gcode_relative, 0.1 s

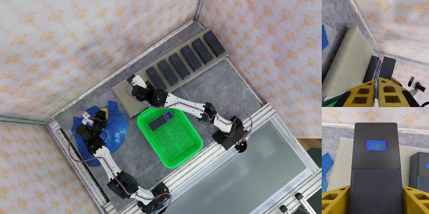R 516 -56 173, 60 1 -80, 0 -100 -1, 55. L 552 170 168, 48 -81 -34, 28 -22 93, 1. Camera 241 35 1424, 10 -9 -99, -66 -75 0

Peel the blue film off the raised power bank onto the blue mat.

T1 G91 G1 X-0.2 Y-2.0 Z-6.5 A0.1 B0.2 C-0.5 S13.5
T2 G91 G1 X-1.4 Y5.4 Z-6.4 A1.2 B0.7 C1.4 S0.0
